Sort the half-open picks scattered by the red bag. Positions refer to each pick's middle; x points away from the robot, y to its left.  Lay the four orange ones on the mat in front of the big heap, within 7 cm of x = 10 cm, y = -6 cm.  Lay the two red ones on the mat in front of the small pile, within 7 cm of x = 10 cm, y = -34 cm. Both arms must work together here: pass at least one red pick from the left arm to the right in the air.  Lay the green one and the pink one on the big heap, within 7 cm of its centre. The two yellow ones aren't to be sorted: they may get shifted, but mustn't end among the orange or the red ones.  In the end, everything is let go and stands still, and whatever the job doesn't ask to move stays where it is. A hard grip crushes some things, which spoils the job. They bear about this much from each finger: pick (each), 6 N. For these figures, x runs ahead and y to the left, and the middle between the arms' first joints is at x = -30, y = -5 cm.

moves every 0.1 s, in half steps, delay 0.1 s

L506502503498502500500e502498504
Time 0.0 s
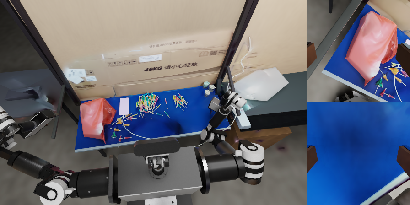C558 R605792404502600503579500439074e583789367 L356713362493582557576468556074e297703313

L523506512494508501500e506490515
L544510523486518502500e515478530
L563516531480526502500e524470543
L580522539476530501500e532462554
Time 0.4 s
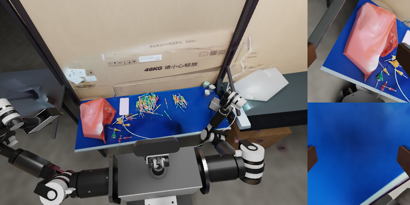C558 R605792404502600503579500439074e583789367 L365715367499587550583473549074e300699319

L594530542472532503500e543454565
L606536546470532503500e553448572
L614544546468532501500e563446573
L616552547468530501500e573446574
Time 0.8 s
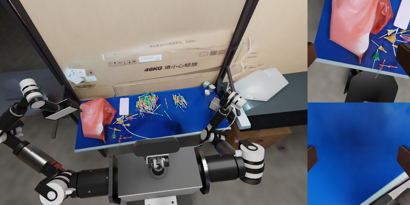C558 R605792404502600503579500439074e583789367 L385721375507595531592482534074e309690331

L613560548470528503500e582446575
L609568550472524503500e591446572
L599574553475518503500e597450567
L586578558481512506500e600456561
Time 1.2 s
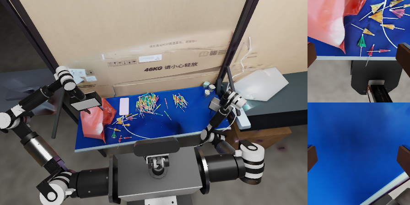C558 R605792404502600503579500439074e583789367 L409735387510599508598489518074e327679346

L574580560485510506500e601460553
L560580563491508507500e600466545
L544574563495504508500e592472538
L530566560499502508500e585478529
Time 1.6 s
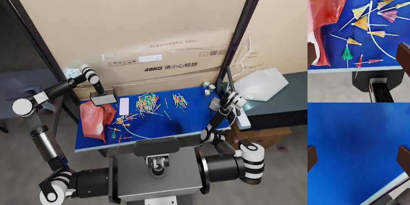C558 R605792404502600503579500439074e583789367 L425754402506600498599495512074e350670358

L520556554503502508500e574484524
L513542548503502508500e562488519
L506530535503502506500e547492513
L502518520e525496507
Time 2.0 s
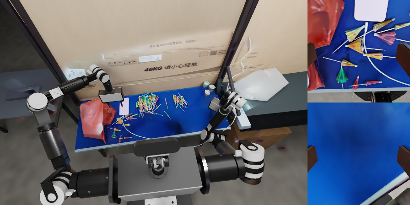C558 R605792404502600503579500439074e583789367 L428764412500600500599500511074e362668362

L501506506e510498503
hold
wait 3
L501512490
L502526482500498500500
